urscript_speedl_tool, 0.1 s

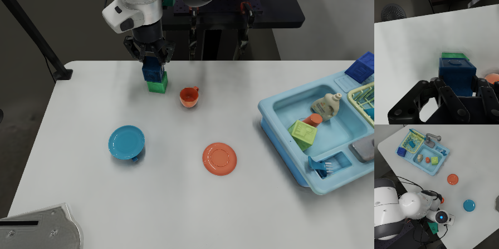R -102 467 444, -2 100 0, 99 2 -14, 46. Camera 558, 0 89 46, 100 0 0

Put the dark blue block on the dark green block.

speedl(in_tool([0.000, 0.000, 0.000, 0.02, -0.01, 0.01]), a=5)
rq_move(237)
